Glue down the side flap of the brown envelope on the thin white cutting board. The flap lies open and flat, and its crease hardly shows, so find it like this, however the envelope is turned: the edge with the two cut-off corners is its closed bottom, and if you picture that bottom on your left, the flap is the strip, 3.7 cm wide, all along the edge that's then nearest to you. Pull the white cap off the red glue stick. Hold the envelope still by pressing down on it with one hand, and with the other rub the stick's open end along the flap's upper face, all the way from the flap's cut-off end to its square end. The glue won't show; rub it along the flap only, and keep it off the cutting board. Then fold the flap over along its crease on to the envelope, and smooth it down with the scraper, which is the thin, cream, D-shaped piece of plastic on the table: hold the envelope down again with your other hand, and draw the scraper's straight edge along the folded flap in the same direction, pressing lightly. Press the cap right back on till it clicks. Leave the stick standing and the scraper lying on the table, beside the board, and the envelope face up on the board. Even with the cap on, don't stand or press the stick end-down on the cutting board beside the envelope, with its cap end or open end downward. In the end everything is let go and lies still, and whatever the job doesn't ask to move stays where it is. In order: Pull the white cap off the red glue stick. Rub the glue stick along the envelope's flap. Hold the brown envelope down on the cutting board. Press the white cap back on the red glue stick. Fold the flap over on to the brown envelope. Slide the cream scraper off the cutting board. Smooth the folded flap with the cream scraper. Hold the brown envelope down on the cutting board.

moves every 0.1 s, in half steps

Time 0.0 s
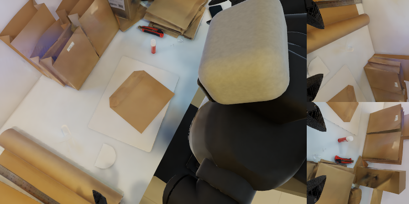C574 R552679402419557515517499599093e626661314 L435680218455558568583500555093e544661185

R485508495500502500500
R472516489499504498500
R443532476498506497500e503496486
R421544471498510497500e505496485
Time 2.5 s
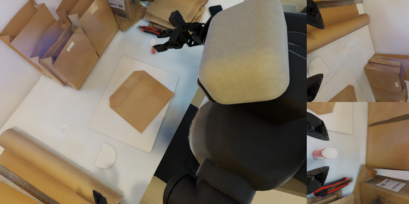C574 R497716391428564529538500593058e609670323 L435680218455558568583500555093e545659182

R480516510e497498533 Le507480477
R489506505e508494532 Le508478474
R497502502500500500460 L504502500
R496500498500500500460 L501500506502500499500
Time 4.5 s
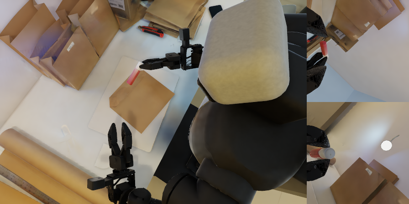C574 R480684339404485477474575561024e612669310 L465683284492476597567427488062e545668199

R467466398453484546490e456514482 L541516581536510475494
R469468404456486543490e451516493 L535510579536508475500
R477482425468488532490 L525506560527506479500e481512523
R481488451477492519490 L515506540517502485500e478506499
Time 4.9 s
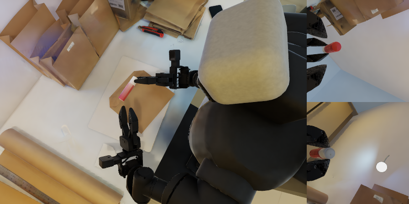C574 R476678322415453477448576537024e603671307 L471683298494456589556424466058e541671206

R489494483489498509490e490506514 L507512515505500492500
R495500496e498502513 L502510503
R499502506 L495506496
R499502506 L495506496
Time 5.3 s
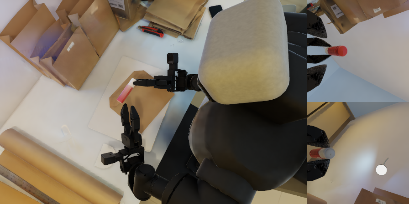C574 R475677320417450477445576535024e601672308 L472684300494454589555424465058e540671206

R499502506 L495506496
R497502507 L495506496
R498500504 L498504497
L500504496
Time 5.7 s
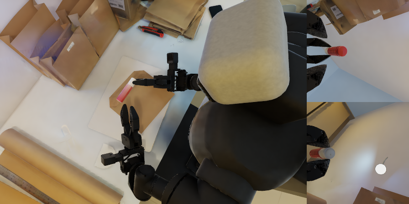C574 R475677320416450478445576535024e601672308 L472685299493455589554423465058e540671206

hold
hold
hold
L496494509
L495490519
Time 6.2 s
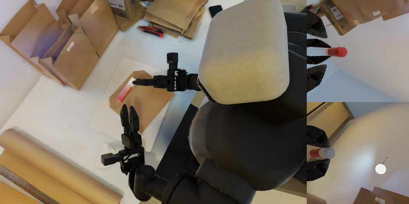C574 R475677320416450478445576535024e601672308 L471685300492455589554423466058e540671205

L496478535502502499500e479504492
L494470548e471504492
L501472551
L500470549
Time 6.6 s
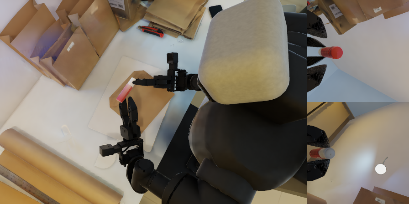C574 R475677320416450478445576535024e601672308 L470680309492455589553422466058e536672205

L497476537e475504497
L499482529e470502486
L505494516501504502460
L504496507503502501460
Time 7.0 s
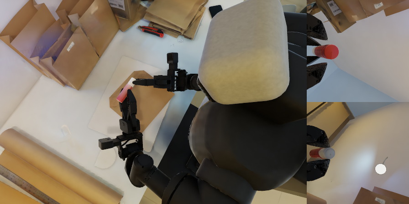C574 R475677320416450478445576535024e601672308 L470677313493454589553423465040e533672204

L498498501500500500460
L500498500500500500469e486498485
L500498500500500500474e486498485
L501500502500502500474
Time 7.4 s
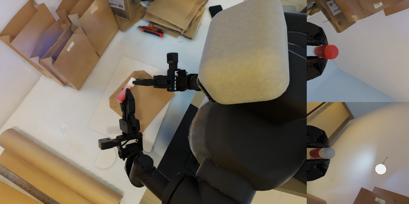C574 R475677320416450478445576535024e601672308 L470677313493454589553423465027e532672203

L501500502500500500474
hold
hold
hold
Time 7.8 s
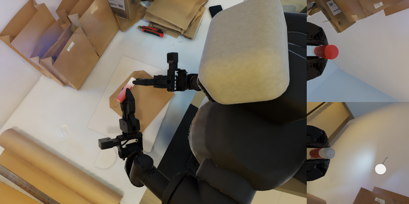C574 R475677321416450478445576535024e601672308 L470677314493454589553423465027e532672203

hold
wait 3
R502502503 L499500498
R503502505 L497500495
R507500512e517500534 L492500491e475496475
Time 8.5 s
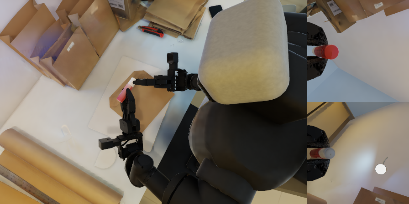C574 R475677320416450477445576535024e602672309 L470677313493454589553423465027e531672202

R512500519e522500547 L489498486e468494468
R513500525 L486500481
R512498535 L477498479
R512498528 L481500481
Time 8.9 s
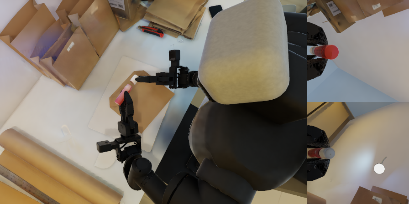C574 R477678324416450477445576535024e605672316 L468677310493454589553423465027e527671197

R511498521e518496545 L488500484e480494482
R508498516e517494551 L490500487e478494480
R505502504 L496504493
L498502497
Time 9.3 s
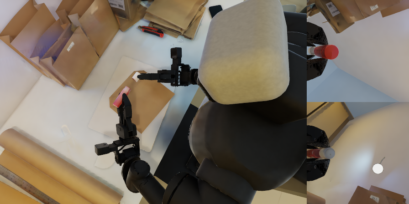C574 R479678327416450477445576535024e608671322 L467677308493454589553423465027e524670194

R500498504
R499498503
R499498503
hold
R499508517509498495490 L494506501497504507490
R499520529517498489490 L490514504492508514490
R498540558536498482490 L485528509485514528490
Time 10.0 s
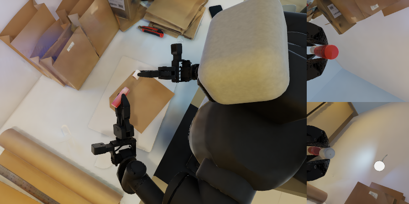C574 R479681331414458472449576541024e609670328 L466680309500458591558426466027e519670194

R499556574549496477490 L480538513478518537490
R498564595559496473490 L471542513475520544490
R499568597559494470490 L471544513475522546490
R500568599561494469490 L469546514475522546490
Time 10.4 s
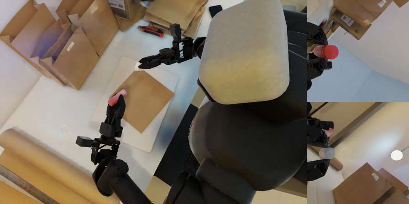C574 R479695348410491458462562568024e610665346 L461689311524479595574441468027e503668196

R498568600561494469490 L470546516475522546490
R497568598559494470490 L470546516475522546490
R497566598559496470490 L469544514475524546490
R501568596559494470490 L469544514475524546490
